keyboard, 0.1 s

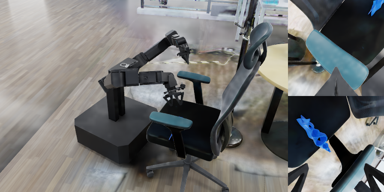R 199 969 1332, 29 82 -50, 47 -58 -67, 99. L 327 902 1758, 33 77 -55, -94 21 -28, 0. Base. Camera 1208, 0 56 83, 100 0 0

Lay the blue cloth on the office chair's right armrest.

R> d2 f13 w1 k2 q3 j2
